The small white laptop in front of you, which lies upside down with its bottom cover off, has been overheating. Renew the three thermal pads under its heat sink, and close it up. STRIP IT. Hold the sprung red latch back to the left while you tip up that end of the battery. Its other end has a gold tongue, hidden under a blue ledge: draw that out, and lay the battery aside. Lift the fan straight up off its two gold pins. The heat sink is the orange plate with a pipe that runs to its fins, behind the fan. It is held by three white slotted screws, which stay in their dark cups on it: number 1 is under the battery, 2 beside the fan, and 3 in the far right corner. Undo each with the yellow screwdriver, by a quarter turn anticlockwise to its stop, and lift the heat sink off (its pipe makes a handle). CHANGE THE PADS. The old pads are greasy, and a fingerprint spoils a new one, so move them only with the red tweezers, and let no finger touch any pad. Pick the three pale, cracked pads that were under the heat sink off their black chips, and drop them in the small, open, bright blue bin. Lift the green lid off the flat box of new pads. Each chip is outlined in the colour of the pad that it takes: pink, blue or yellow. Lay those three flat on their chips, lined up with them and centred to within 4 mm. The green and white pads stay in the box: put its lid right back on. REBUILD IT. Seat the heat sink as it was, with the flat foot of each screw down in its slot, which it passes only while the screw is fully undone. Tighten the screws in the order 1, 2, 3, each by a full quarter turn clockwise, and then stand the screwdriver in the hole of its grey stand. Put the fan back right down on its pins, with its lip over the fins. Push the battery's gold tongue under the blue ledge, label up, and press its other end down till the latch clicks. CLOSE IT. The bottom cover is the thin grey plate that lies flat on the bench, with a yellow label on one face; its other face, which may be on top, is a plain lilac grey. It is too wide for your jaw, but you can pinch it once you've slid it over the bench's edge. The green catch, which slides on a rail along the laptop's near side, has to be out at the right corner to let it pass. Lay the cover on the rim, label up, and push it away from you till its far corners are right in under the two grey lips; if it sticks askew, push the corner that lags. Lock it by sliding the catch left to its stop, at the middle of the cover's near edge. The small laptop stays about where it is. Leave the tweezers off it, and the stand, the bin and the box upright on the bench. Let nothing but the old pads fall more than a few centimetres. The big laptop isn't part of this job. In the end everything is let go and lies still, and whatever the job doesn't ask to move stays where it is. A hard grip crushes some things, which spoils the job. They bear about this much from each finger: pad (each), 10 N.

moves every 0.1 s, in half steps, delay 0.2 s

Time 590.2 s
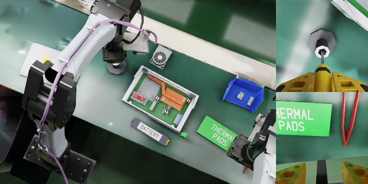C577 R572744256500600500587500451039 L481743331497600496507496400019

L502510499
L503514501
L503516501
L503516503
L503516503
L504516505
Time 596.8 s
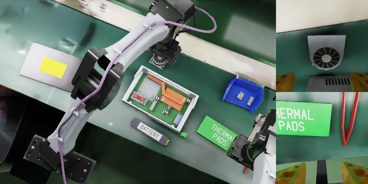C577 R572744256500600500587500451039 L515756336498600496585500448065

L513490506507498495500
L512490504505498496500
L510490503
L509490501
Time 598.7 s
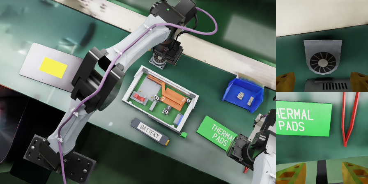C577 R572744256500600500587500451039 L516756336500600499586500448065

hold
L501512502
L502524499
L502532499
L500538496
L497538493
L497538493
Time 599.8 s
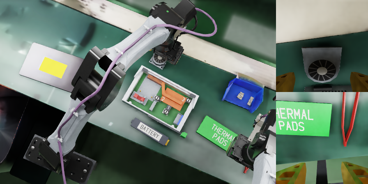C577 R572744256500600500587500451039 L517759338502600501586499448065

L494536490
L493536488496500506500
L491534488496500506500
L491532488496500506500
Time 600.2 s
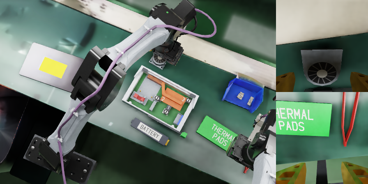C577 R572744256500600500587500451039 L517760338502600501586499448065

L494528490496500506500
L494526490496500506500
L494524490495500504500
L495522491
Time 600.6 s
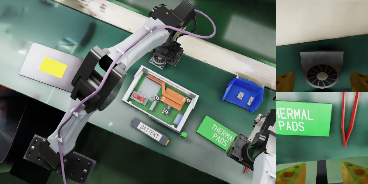C577 R572744256500600500587500451039 L517761337502600501586499448065

L495518493
L499512498
L499512498
L499512496
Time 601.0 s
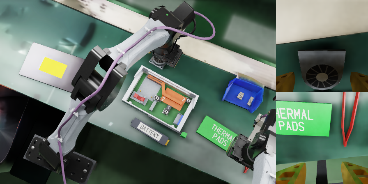C577 R572744256500600500587500451039 L517763337501600500586499448065

L499512496
L499510498
L497508499
L497506499
hold
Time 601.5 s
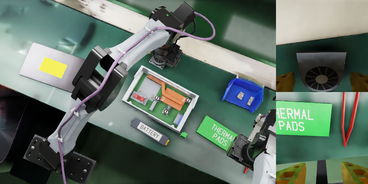C577 R572744256500600500587500451039 L517764336501600500586499448065

hold
hold
L500498500500500500477
L500498500500500500477
L500498500500500500488
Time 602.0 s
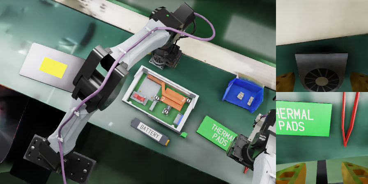C577 R572744256500600500587500451039 L517764336500600499586499448054

L500498500500500500493
L500498500500500500493
L500498500500500500493
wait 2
L500490500
L500482500
L500476500
L500468500
L500470500
L501472502
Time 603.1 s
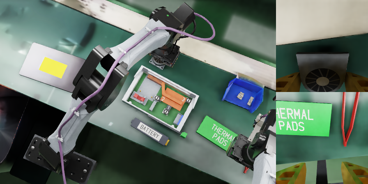C577 R572744256500600500587500451039 L517764336500600499586499448050

L501476502
L501476502
L501476504
L501476504
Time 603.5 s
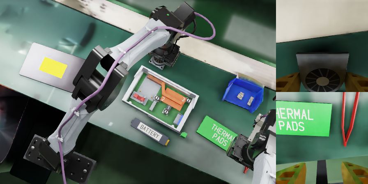C577 R572744256500600500587500451039 L516763336500600499586500448050

L501480504
L500486500
L498490501
L500490500
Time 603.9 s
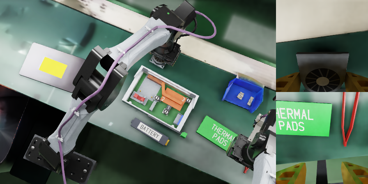C577 R572744256500600500587500451039 L517762336500600499586499448050

L501490502
L501490504
L503490503
L503490503
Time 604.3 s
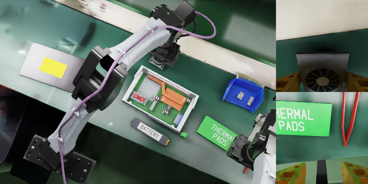C577 R572744256500600500587500451039 L517761336500600499586500448050

L501492504
L501492502
L501492502
L503494501
L501496502
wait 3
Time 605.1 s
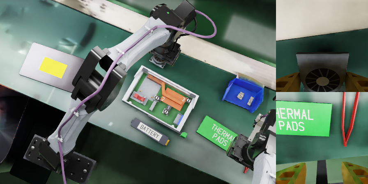C577 R572744256500600500587500451039 L517760336500600499586499448050

L502490499
L500480500
L500468500
L499462498
L495444491
L491432487
L478432459
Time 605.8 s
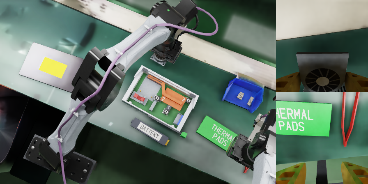C577 R572744256500600500587500451039 L517755337501600500586499448050

L468440433497498503490
L458466409495496504490
L457494401494496507490
L465518410494494507490
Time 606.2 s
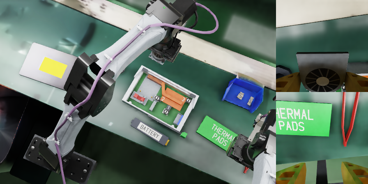C577 R572744256500600500587500451039 L514742330503600502586499448050

L475530430497494503490
L485538450500494500490
L491542461503494497490
L499548475503494497490
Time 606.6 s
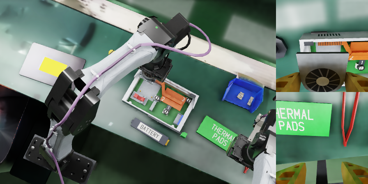C577 R572744256500600500587500451039 L507743316499600498586500449050

L502556482503496497490
L509558495
L507558497
L511548502
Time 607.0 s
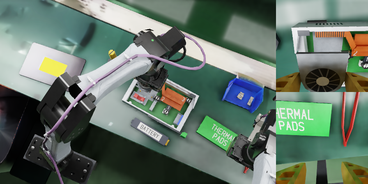C577 R572744256500600500587500451039 L505749311499600498587500450050

L509544501
L508536499
L506532498
L503528497
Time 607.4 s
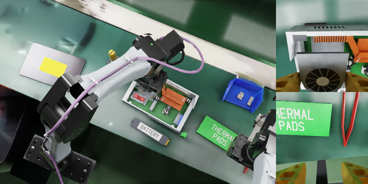C577 R572744256500600500587500451039 L506752312501600500587499451050

L502528495
L500528496
L500528494
L500526494
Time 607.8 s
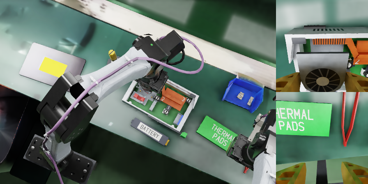C577 R572744256500600500587500451039 L506752312501600500587499451050

L500522496
L499516498
L500514500
L497510499
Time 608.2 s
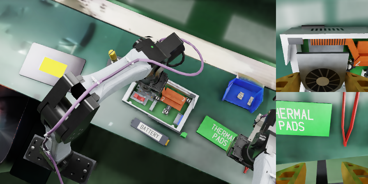C577 R572744256500600500587500451039 L506754312501600500587499451050

L497506499
hold
hold
hold
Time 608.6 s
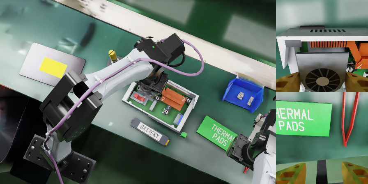C577 R572744256500600500587500451039 L506755311500600499587499451050

L504504494
L509508490
L509514490
L507520495
L503518501
L504516505
L504508505
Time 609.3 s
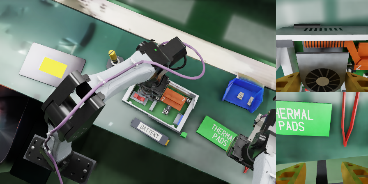C577 R572744256500600500587500451039 L507758310500600499587500451050

L504504505
L501502504
L501500504
hold
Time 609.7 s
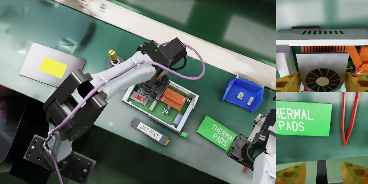C577 R572744256500600500587500451039 L507759310500600499587500451050

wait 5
L503498503
L503502503
L503506503
L503510503
L503510503
L500514500
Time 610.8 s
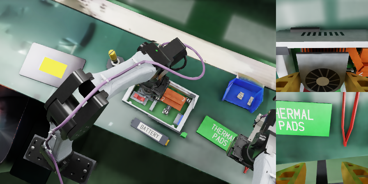C577 R572744256500600500587500451039 L508760311500600499587500451050

L497516499
L497518497
L497518499
L499512498
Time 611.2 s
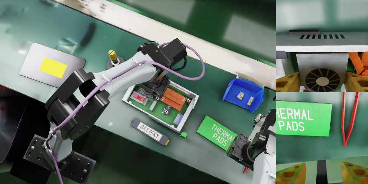C577 R572744256500600500587500451039 L508761311500600499587500451050

L499508498
L499506498
L497506497
L497506497
L497506497
L497506497
L497506497
L497506497
L497506497
L497506497
L497506497
L497506497
L499504498
L499502498
L499502498498502501514
L500502500498500501508
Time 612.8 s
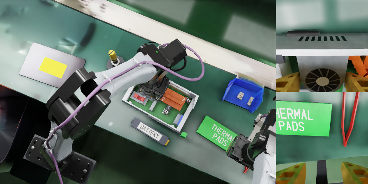C577 R572744256500600500587500451039 L508762311500600499587500451050

L499502498498500501505
hold
hold
hold
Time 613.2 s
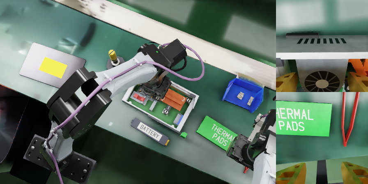C577 R572744256500600500587500451039 L508763311500600499587500451058

hold
L499488498
L499478498
L499466498
L499452498
L501430497501506497500
L502410493501512497500
L499404470503540492500
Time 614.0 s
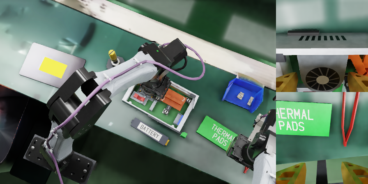C577 R572744256500600500587500451039 L508761311499600498587500451058

L498402449505566485500
L493424427504590483500
L490452414502602484500
L488476413501610487500
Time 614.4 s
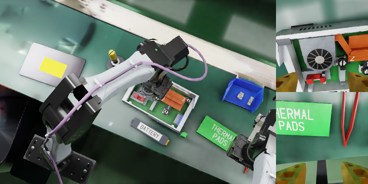C577 R572744256500600500587500451039 L508750307504600501574498433058

L496482418502612484500
L505478425506614476482
L512474427506614472482
L513476428506614470491
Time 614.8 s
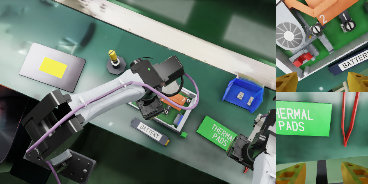C577 R572744256500600500587500451039 L504750292505600496532495405049

L513478428506612470500
L512494436504602473500
L514506441505594474500
L515520456504572477500
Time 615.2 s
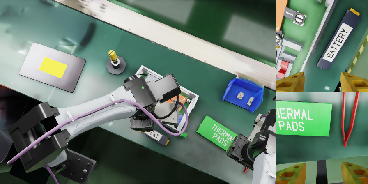C577 R572744256500600500587500451039 L504750281510599492481494402040

L516528470503554480500
L520524484503534480500
L523520493502522482500
L524514495502516484500
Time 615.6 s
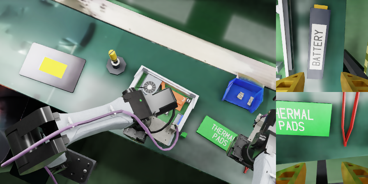C577 R572744256500600500587500451039 L503756276511599489454495411040

L521512494501512487500
L515508494498510490500
L512504493499508492500
L512498493499508492500
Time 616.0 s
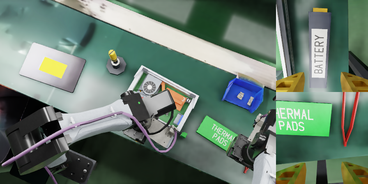C577 R572744256500600500587500451039 L504759276514598490451498413040

L510498492498506494500
L508496493498506494500
L508496493498506494500
L508496493498506494500
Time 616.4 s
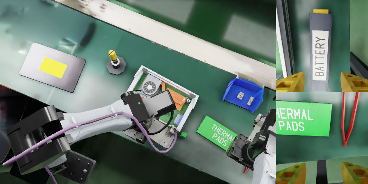C577 R572744256500600500587500451039 L505759276515598490451499413040

L504498494499506496500
L503498497
hold
hold
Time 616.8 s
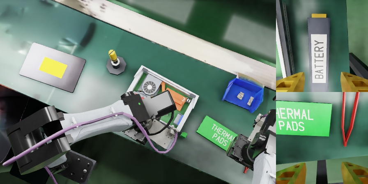C577 R572744256500600500587500451039 L505759275517598488448499414040

hold
L503508501
L505520502
L505526502
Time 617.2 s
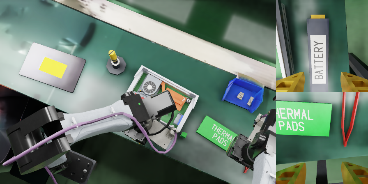C577 R572744256500600500587500451039 L506759275517598488448499415040

L505530502
L503526503
L503522503
L503520501
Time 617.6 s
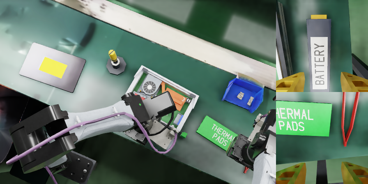C577 R572744256500600500587500451039 L506762275517598488448499415040

L501520502
L500520500
L500520500
L499520503
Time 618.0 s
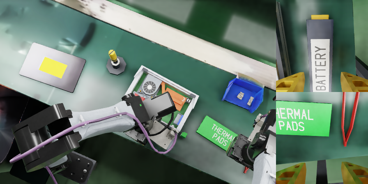C577 R572744256500600500587500451039 L507764275518598488448500415040

L500518504
L500518504
L500516504
L500516506
L498516507
L500516506
L500516504
L498516507
L498516507
L498516507
L500516506
L498516507
L498504507
L498492507
L498480507
L498470507
L500470506
L501472508
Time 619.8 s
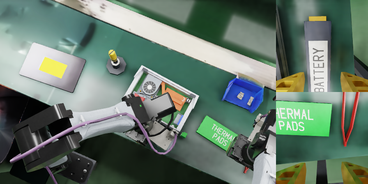C577 R572744256500600500587500451039 L507764275518598488447499415040

L500476506
L500476506
L501476508
L501476508
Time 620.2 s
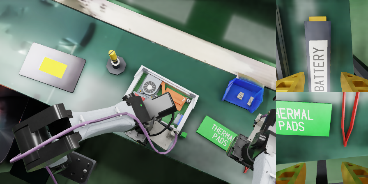C577 R572744256500600500587500451039 L507764275518598487447499415040

L501480508
L498486505
L497494503
hold
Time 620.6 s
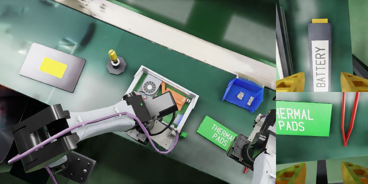C577 R572744256500600500587500451039 L507761275518598488447499415040

hold
L501500504
L501500504
hold
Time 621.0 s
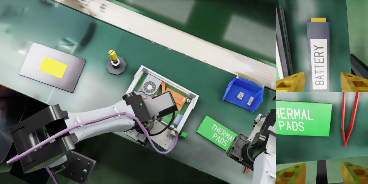C577 R572744256500600500587500451039 L507761275517598488447499415040

hold
hold
L501508502502498499500
L501516502
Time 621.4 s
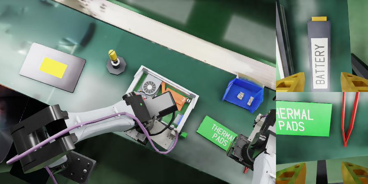C577 R572744256500600500587500451039 L506761275517598488447499415040

L501520504
L501524502
L498528501
L495532498
L492536497
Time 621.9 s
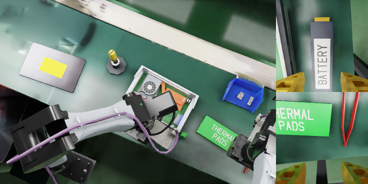C577 R572744256500600500587500451039 L508761276519598490447501415040

L490538495
L490540495
L490542495
L490538495
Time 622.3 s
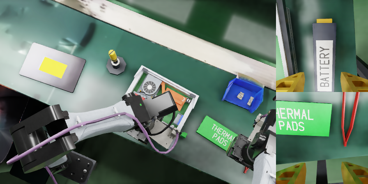C577 R572744256500600500587500451039 L508762276520598490447502415040

L490534495
L489530494
L487530494
L487530494
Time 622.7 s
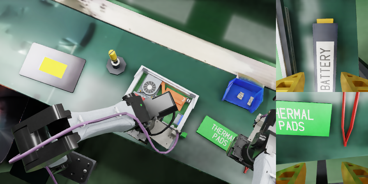C577 R572744256500600500587500451039 L508763276520598490447502415040

L487528494
L488526496
L488526496
L488526496
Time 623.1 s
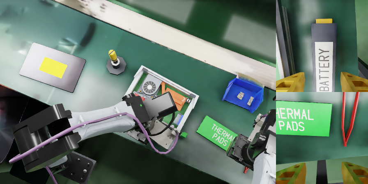C577 R572744256500600500587500452039 L508763275520597489447502415040

L488526496
L489524498
L489524498
L489524498
L490524497
L489524498
L489524498
L490524497
L489524498
L489516498
L489506498
L489496498
L490486497
L491478499
L493472498
L500472500
L503474501
L503476501
